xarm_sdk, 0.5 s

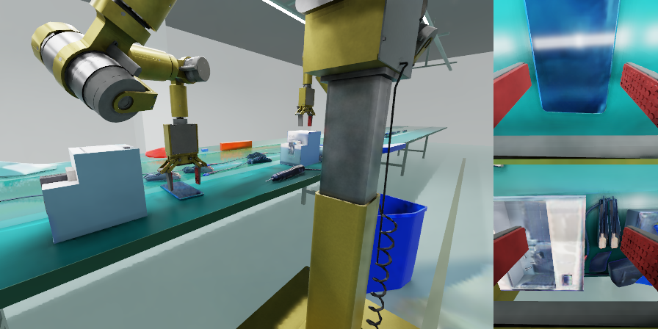R 409 -428 194, -2 2 -100, -2 -100 -2, 83. L 386 319 22, 1 -1 -100, -7 -100 1, 83. Camera -217 619 239, 71 -67 -22, -69 -72 0
right.set_servo_cartesian([409.0, -427.9, 193.6, -178.9, 0.9, -1.2])
right.set_gripper_position(850)
left.set_servo_cartesian([385.9, 318.8, 22.4, 179.7, -0.5, -3.8])
left.set_gripper_position(850)

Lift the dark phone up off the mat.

right.set_servo_cartesian([407.8, -426.5, 191.8, -178.8, 0.9, -1.1])
left.set_servo_cartesian([385.8, 321.6, 7.6, 179.6, -0.6, -3.6])
